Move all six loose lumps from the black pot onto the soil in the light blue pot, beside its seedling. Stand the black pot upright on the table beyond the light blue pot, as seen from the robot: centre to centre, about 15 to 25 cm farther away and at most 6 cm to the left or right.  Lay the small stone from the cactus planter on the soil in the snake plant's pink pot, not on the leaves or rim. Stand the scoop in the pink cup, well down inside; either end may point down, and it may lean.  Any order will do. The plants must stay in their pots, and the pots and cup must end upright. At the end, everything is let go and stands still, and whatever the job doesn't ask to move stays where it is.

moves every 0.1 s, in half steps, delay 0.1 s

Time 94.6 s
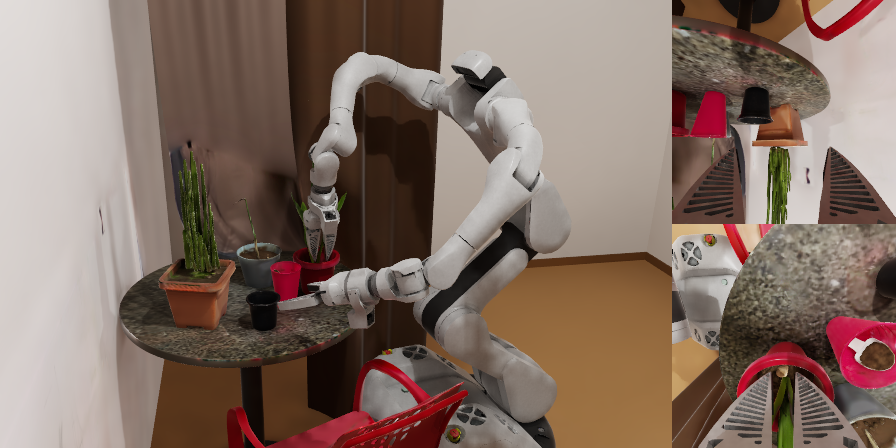C520 R487692699496596526404503471027e508564737 L472683614422536551445500416111e589590593

R498468493500498500540
R496468492500498500540
R496466492499498502540
R496476492499500502540
R496488499500500500540
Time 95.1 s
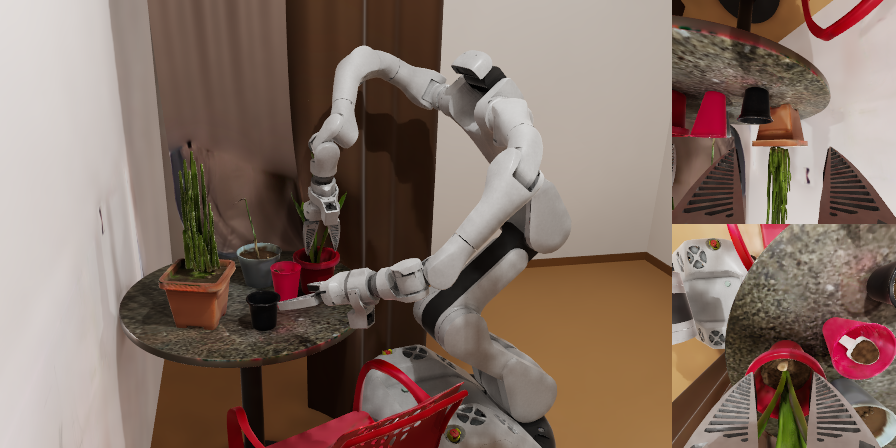C520 R487686697496596526404504471082e509560736 L472683614422536551445500416111e589590593

R498496499500500500528
R496498500500500500513
R496498500
R496498500
R496498499
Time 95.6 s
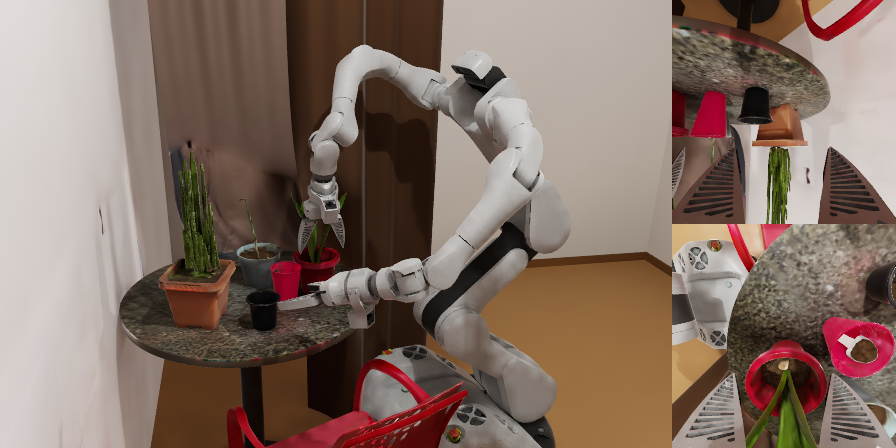C520 R487685697496596526404504471118e509560736 L472683614422536551445500416111e589590593

hold
hold
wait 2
R494500500499498502500e500500500
R479502494498492506500e500500500
R459504489498486510500e499502502
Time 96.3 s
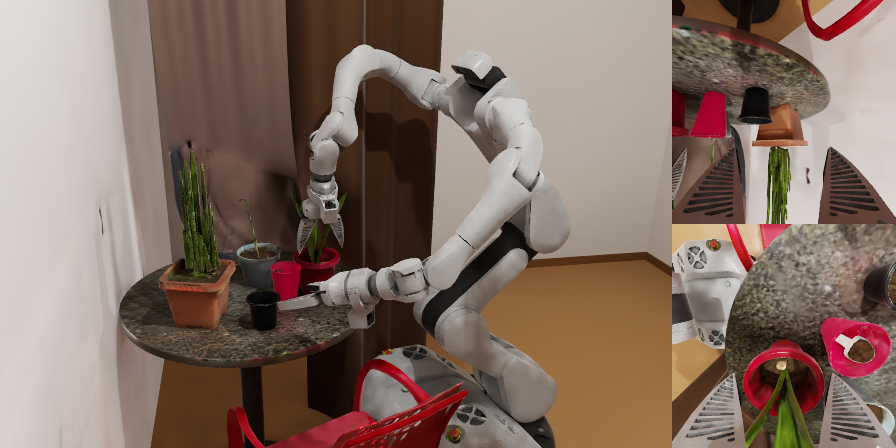C520 R486685696495596526405503470118e510559736 L472683614422536551445500416111e589590593

R441506480498480512500e497506501
R429508474496474516500e497508503
R421508465496468518500e496508505
R414504456495462519500e493508506
R413502447495456519500e493510506
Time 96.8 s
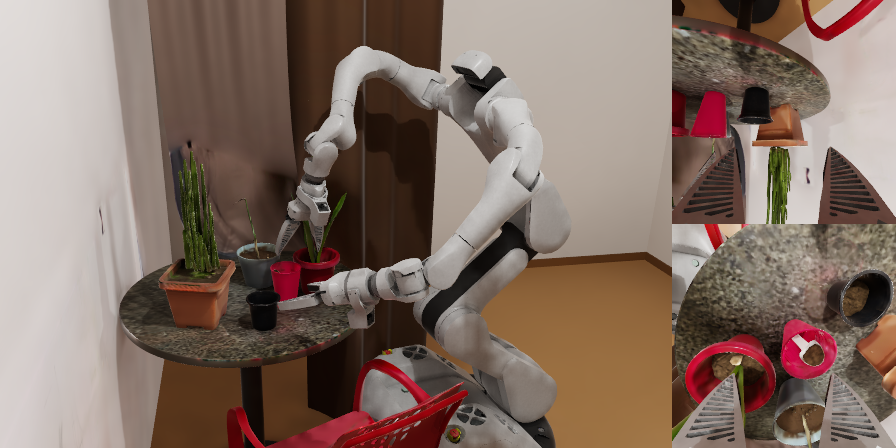C520 R467684689475595519415488449118e509560737 L472683614422536551445500416111e589590593

R417502442497452520500e493510506
R426500434499450519500e493512506
R438500430502446518500e493514506
R450500428502444518500e493514508
R464504429505442517500e493512508
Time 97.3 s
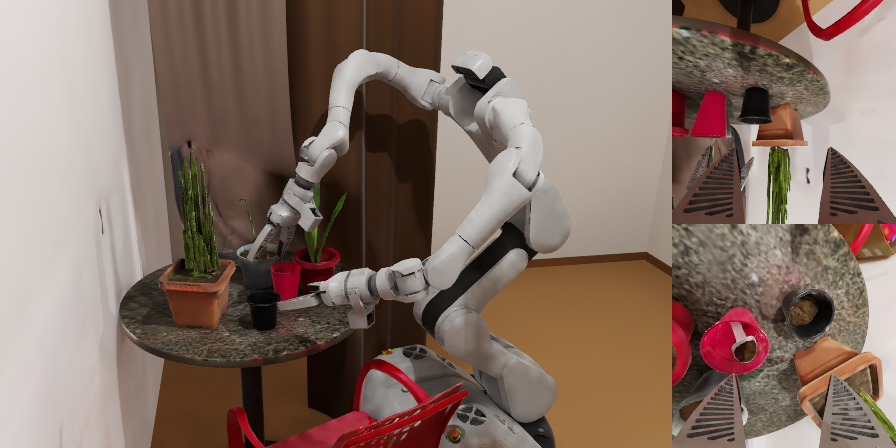C520 R446682673452588502450474418118e508562738 L472683614422536551445500416111e589590593

R480510433508442514500e493514506
R493516438510442512500e493514506
R505520446513444511500e493514506
R517526455516446510500e493514506
R523530466516448508500e493514506
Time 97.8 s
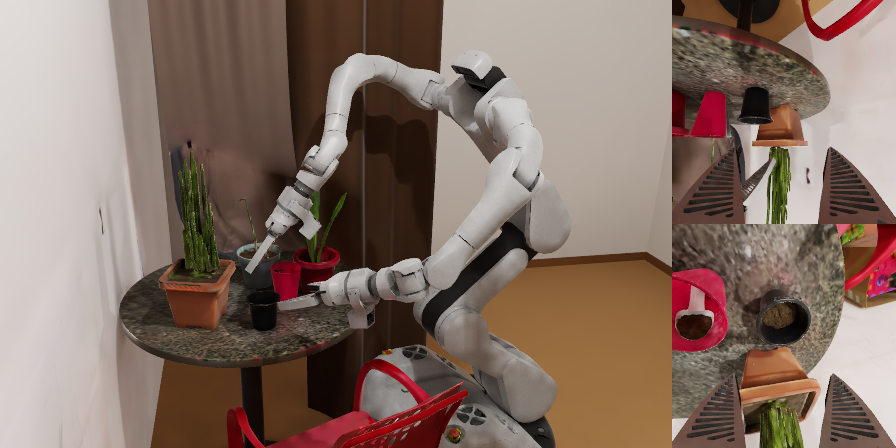C520 R441683656444581482501479402118e506565740 L472683614422536551445500416111e589590593

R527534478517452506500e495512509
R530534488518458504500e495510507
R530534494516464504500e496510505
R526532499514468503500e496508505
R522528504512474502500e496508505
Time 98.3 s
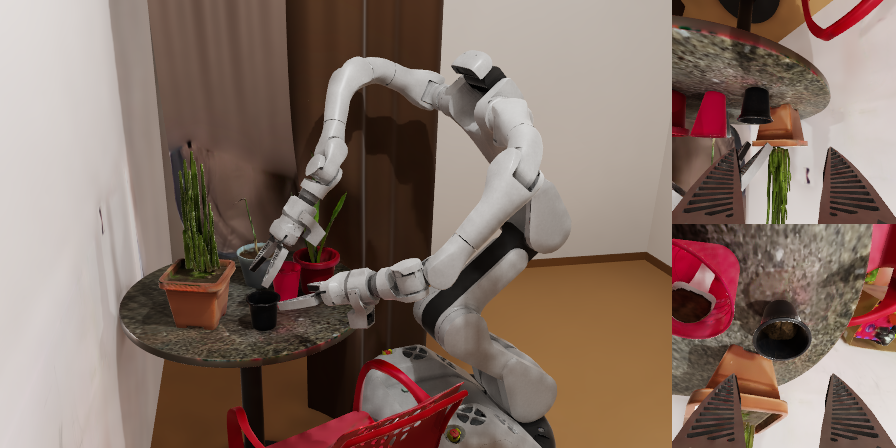C520 R445689651447580472540495408118e505567741 L472683614422536551445500416111e589590593

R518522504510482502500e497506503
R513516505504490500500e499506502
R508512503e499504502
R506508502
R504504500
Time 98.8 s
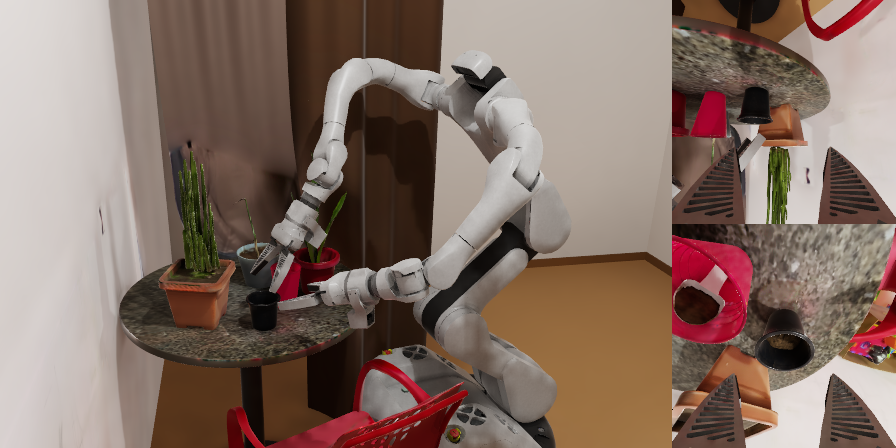C520 R448692652449581471550500413118e505568742 L472683614422536551445500416111e589590593

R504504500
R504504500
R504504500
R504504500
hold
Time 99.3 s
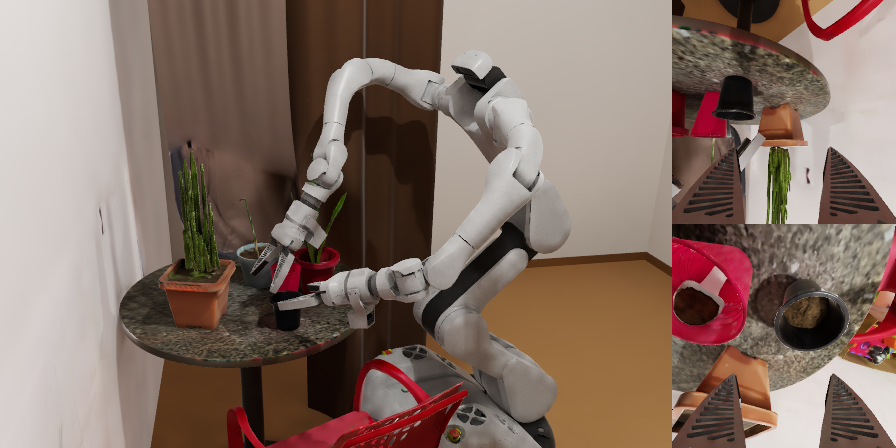C520 R448692652449581471550500413118e505568742 L472683614422536551445500416111e589590593

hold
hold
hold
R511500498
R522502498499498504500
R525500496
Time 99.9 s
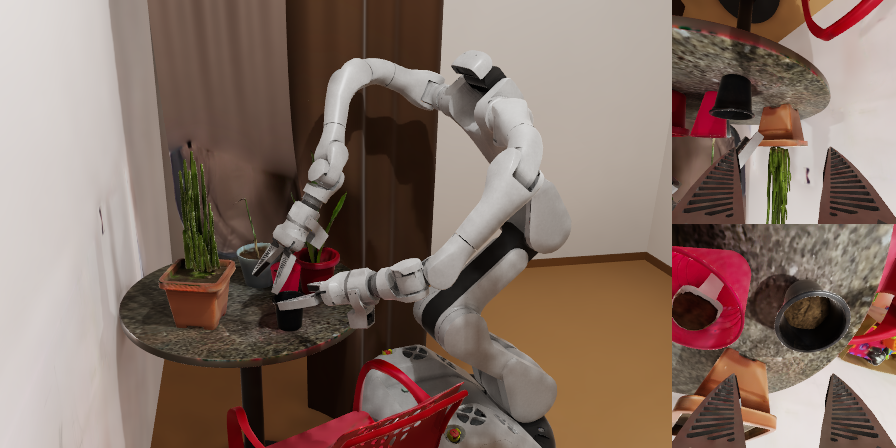C520 R450693652450581470550500414118e505568742 L472683614422536551445500416111e589590593

R522496498500496504500
R520494497
R520494497
R518494496
R517496495
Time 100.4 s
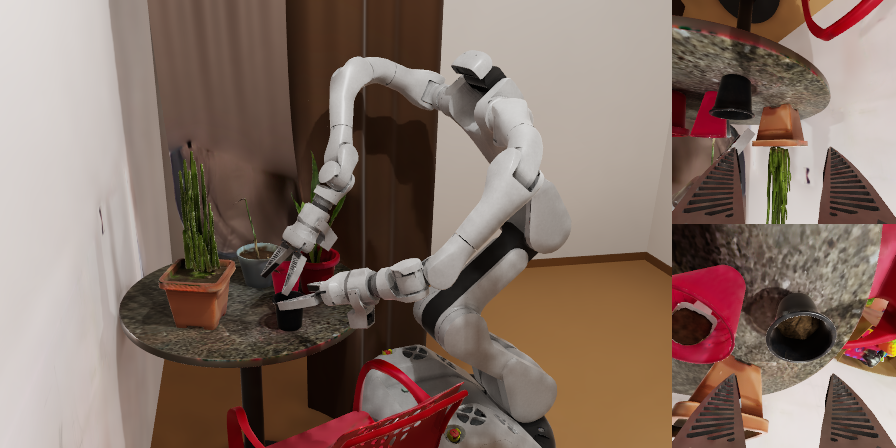C520 R456693652449580469552500415118e505566741 L472683614422536551445500416111e589590593

R516496497
R514496497499500502500
R511496498
R511496498
R507494498
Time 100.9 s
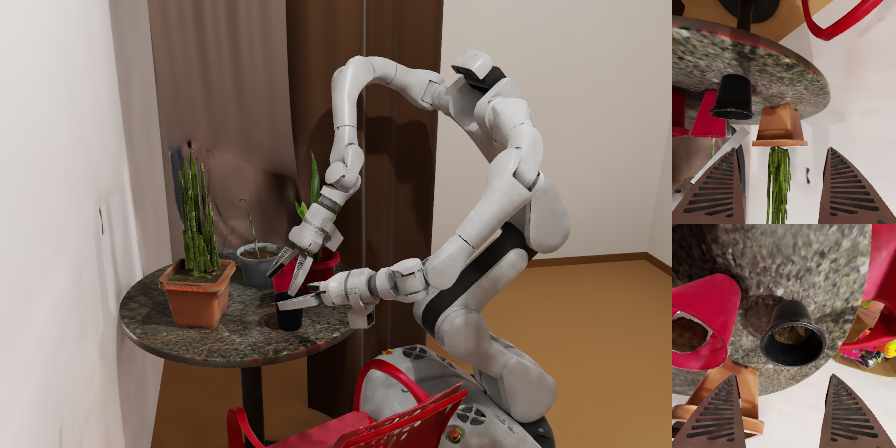C520 R460694651449580469552500415118e506566740 L472683614422536551445500416111e589590593

R505494498
R504494500
R506496500500500500500e497500508
R506496500e497500508
R506498502
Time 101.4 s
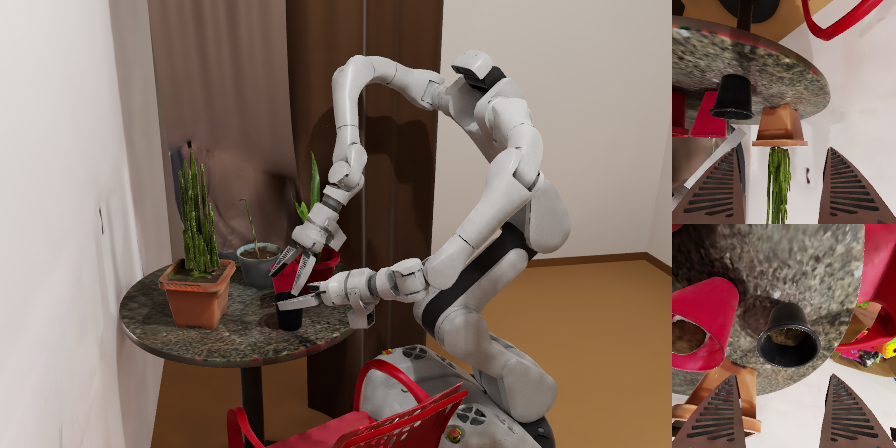C520 R462693651449580469553500415118e506566740 L472683614422536551445500416111e589590593

R506498500
R504496500501500498500
R504496500
R502496501
R503496499
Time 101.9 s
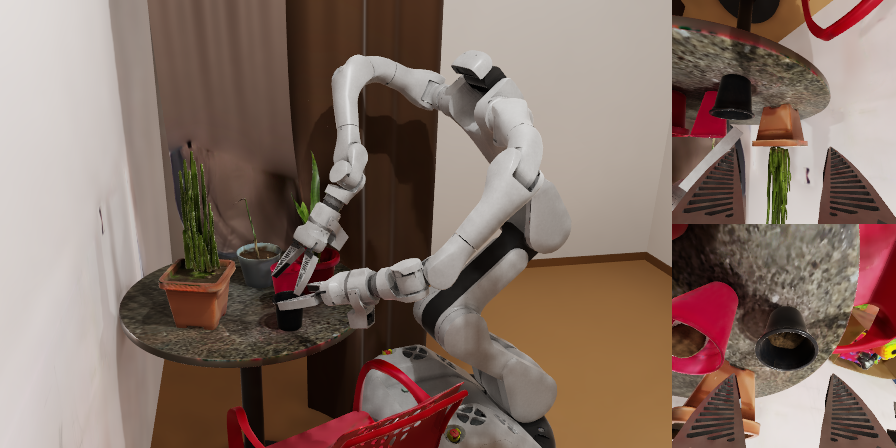C520 R463693651450580469553500415118e506566741 L472683614422536551445500416111e589590593

R504496500
R504496501
R504496501
R502496501
R503494499500502500500
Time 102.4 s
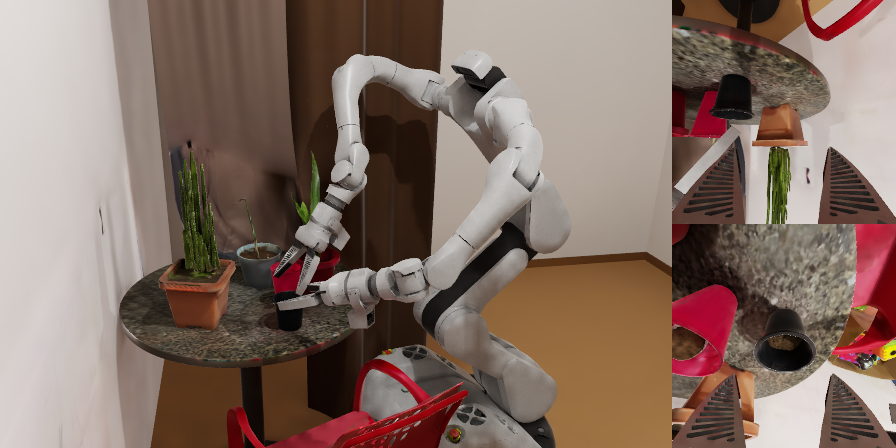C520 R465693651450581469553500415118e506565741 L472683614422536551445500416111e589590593

R503494499
R503496499
hold
R500496500
R499496502
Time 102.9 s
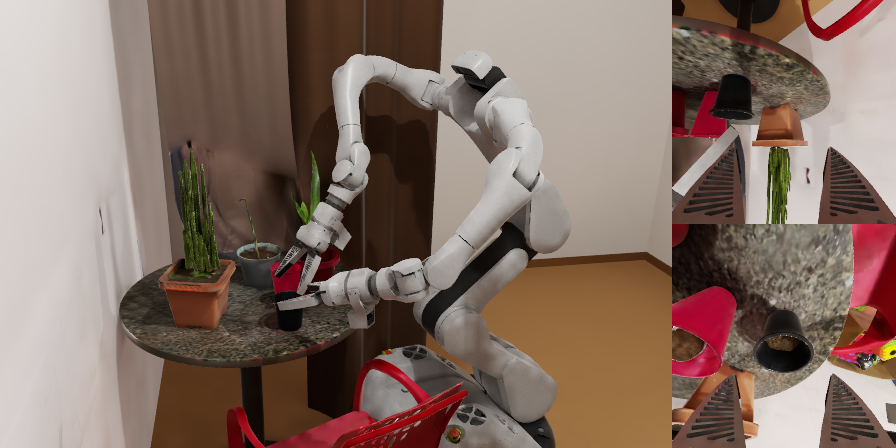C520 R466693651450581469553500415118e506565740 L472683614422536551445500416111e589590593

R497496501
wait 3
R501510498
R501520498
R502528501
R499526502
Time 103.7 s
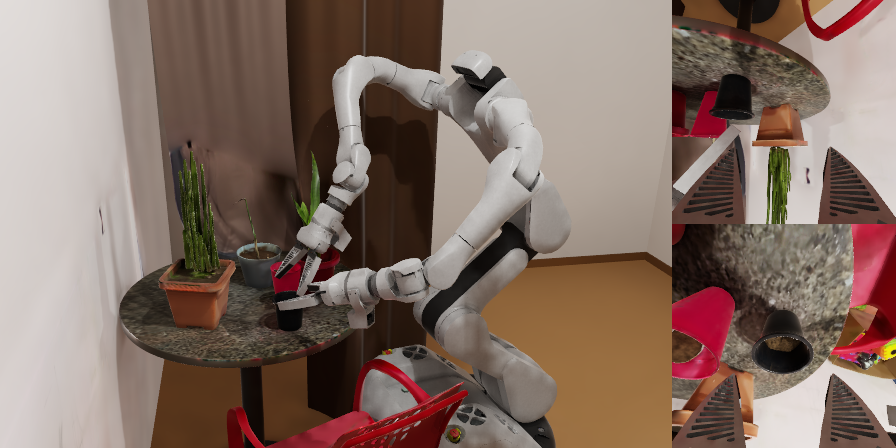C520 R465694651449581469552500415118e506566740 L472683614422536551445500416111e589590593

R500524500
R500522500
R502522501
R503520499
R503518499
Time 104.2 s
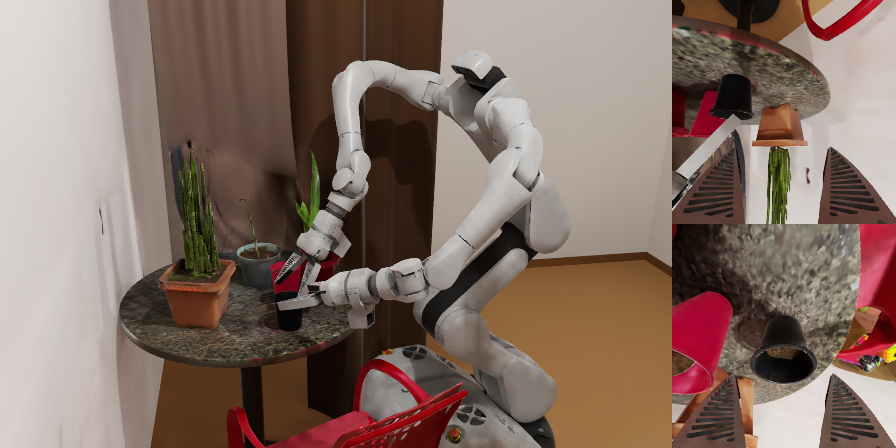C520 R465699651449581469552500414118e506570739 L472683614422536551445500416111e589590593

R500516500
R500514500e495520507
R500514500e495520509
R501514503
R503512503
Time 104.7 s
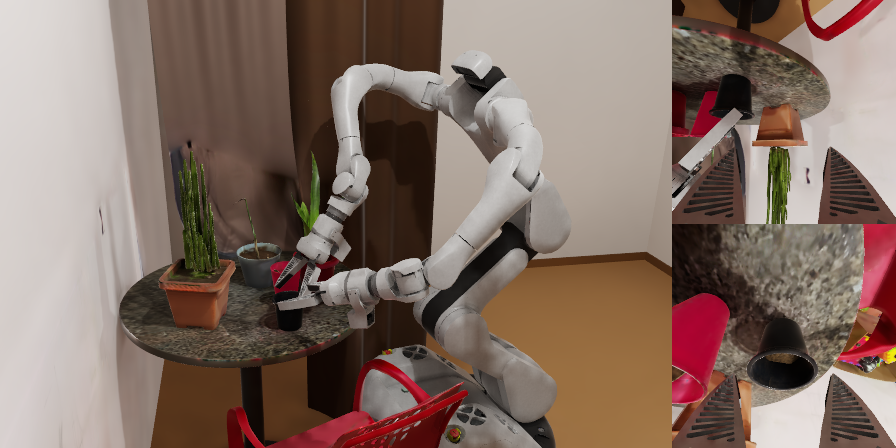C520 R465701650449580469552500415118e505573739 L472683614422536551445500416111e589590593

R501510503
R499510502
R499510502
R501510503
R500510500
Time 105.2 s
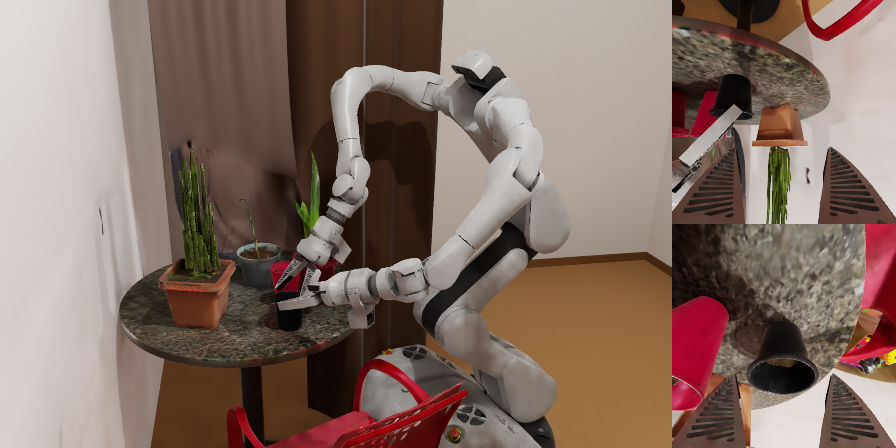C520 R466703651450581469552500415118e505575739 L472683614422536551445500416111e589590593

R500510500
R499510502
R501510503
R500510500e495516507
R500510500e495516507
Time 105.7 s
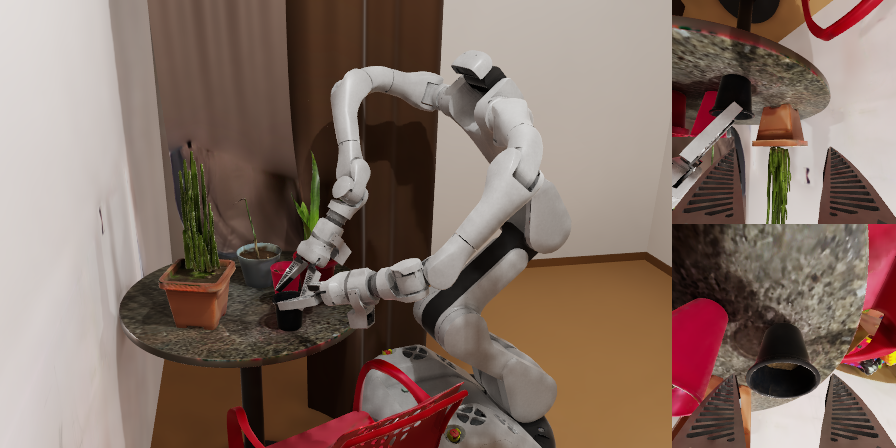C520 R465704651449581469552500415118e505576739 L472683614422536551445500416111e589590593

R501512503
R503510503
R503510503
R501508503503500499494
R501506503503500499494
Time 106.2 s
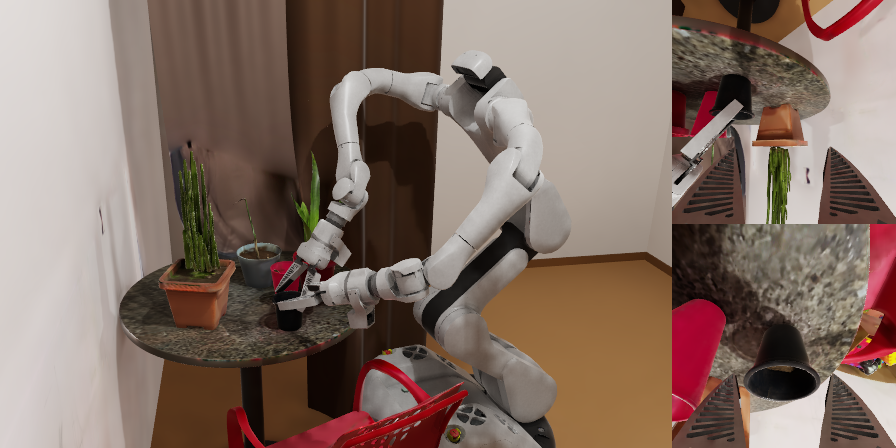C520 R465705650449581469552500414117e505578739 L472683614422536551445500416111e589590593

R504504501501500498488
R506506502501500498488
R505506504501500498488
R503506503500500500488
R504504501500500500494
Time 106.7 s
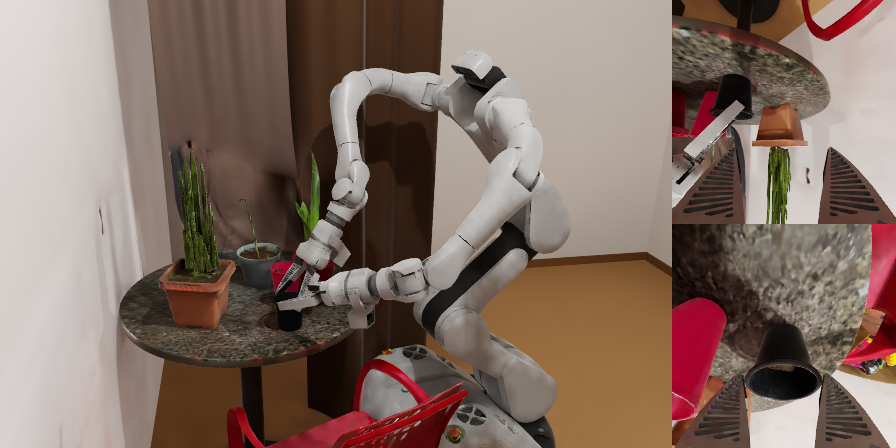C520 R465705650449581470552500414101e505578739 L472683614422536551445500416111e589590593

R504504501501498498494
R504504501501498498494
R506504502501498498504
R506504502
R506504502
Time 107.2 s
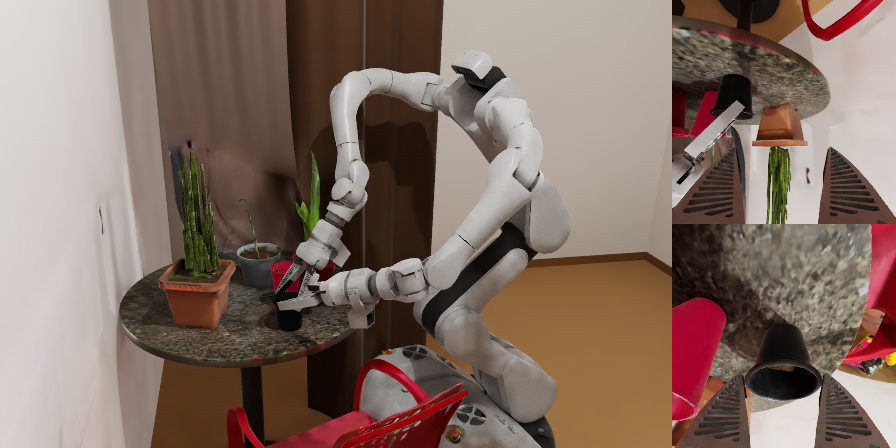C520 R465705650449581469552500414101e505578740 L472683614422536551445500416111e589590593

R506504502
R506504502
R506504502
R506504502
R506504502
R506504502
R506504502
R506504502
R506504502
R506492502
R506480502
R500470500
R492464499
R492464499
R492464499
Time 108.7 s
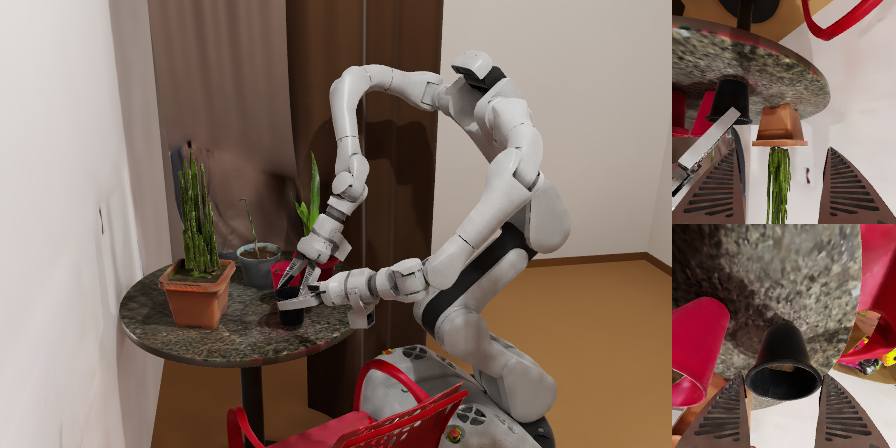C520 R466701651451581469552500415101e504574741 L472683614422536551445500416111e589590593

R489464500
R489468500
R485472501500496500500
R478474502499494497500
R471472504499494497500
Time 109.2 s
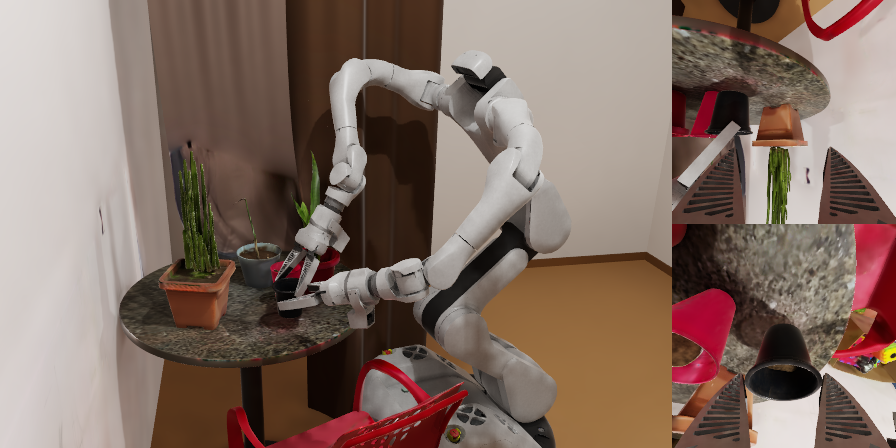C520 R465695651452582469554499416101e504569743 L472683614422536551445500416111e589590593

R466470505499494497500
R469470503499494497500
R469470503501494498500
R471472504
R470472506501496498500
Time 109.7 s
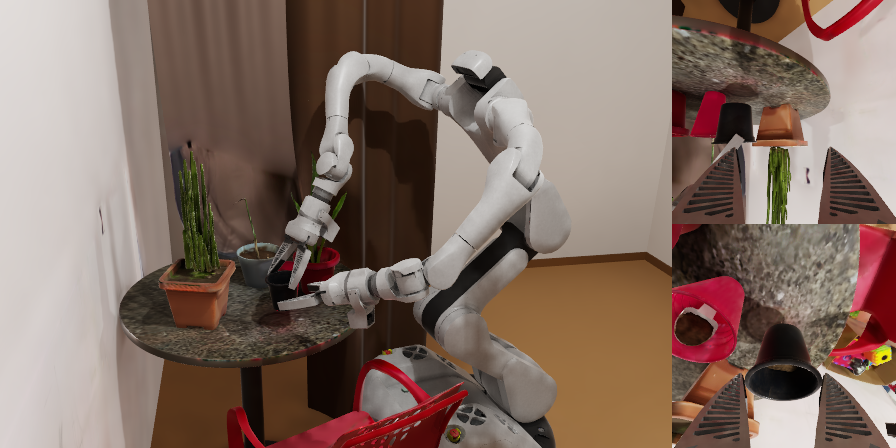C520 R460690652457584467558497418101e503564748 L472683614422536551445500416111e589590593

R469472508
R467470509501496498500
R469472508501496498500
R467472507501496498500
R469472508501496498500
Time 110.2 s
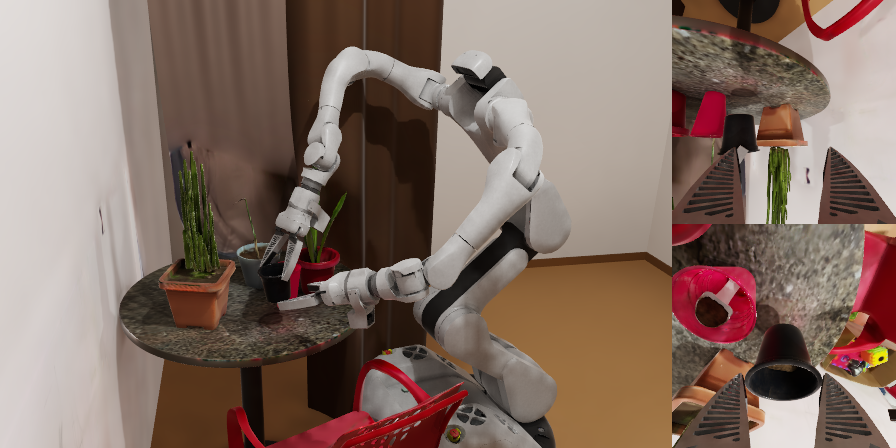C520 R455685654461586466560496420101e503561751 L472683614422536551445500416111e589590593

R476478506
R476478508503500499500
R475476510
R473472509503500499500
R476474513503502497500
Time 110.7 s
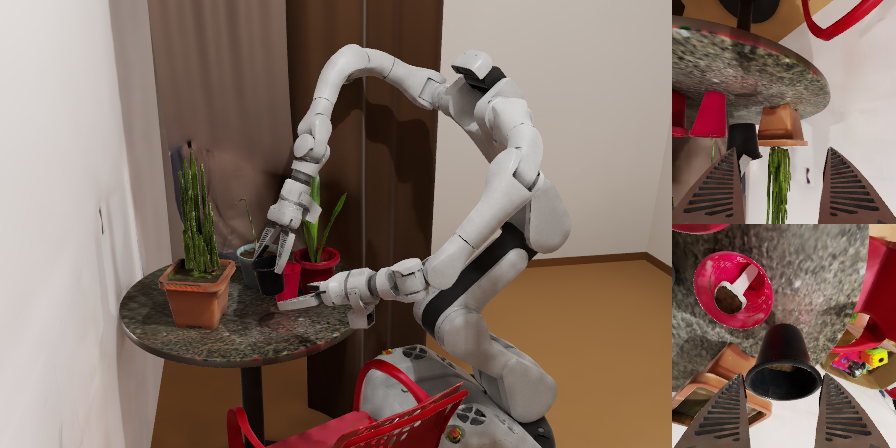C520 R450681656464587467561496421101e503560752 L472683614422536551445500416111e589590593

R474472514
R474472512503502499500
R474472512503502497500
R478478509
R481478510503502499500
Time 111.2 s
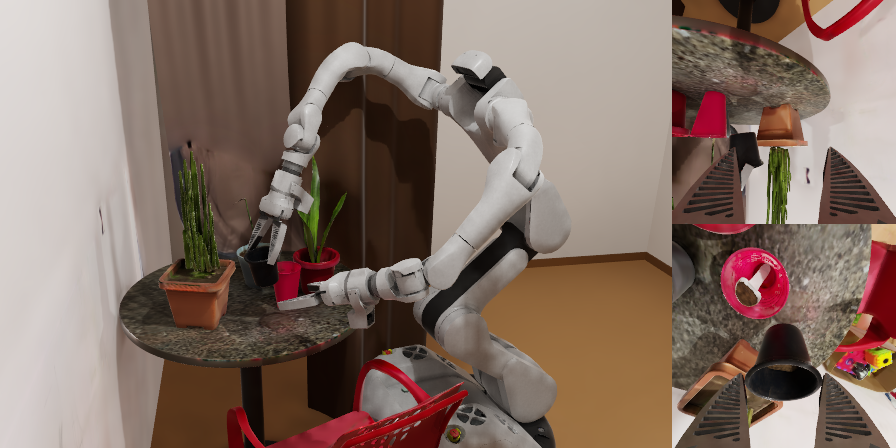C520 R446676659466589470560496420101e504558752 L472683614422536551445500416111e589590593

R482478515504504500500
R477476517506506500500
R476476519507508498500
R477476517505508498500
R479478518504506500500
